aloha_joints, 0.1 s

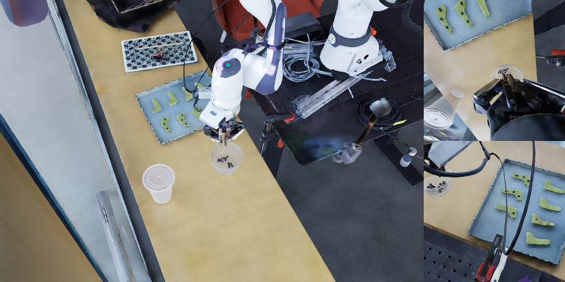R joints -7 39 17 -127 -35 164 -35, 509 134 90, 1 3 -100, -96 27 -1, 12. Camera 849 869 1241, -22 -54 -82, -93 38 0
[-0.131, 0.675, 0.293, -2.218, -0.614, 2.854, -0.611, 0.13]

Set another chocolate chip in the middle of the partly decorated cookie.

[-0.006, 0.700, 0.283, -2.150, -0.577, 2.782, -0.482, 0.14]
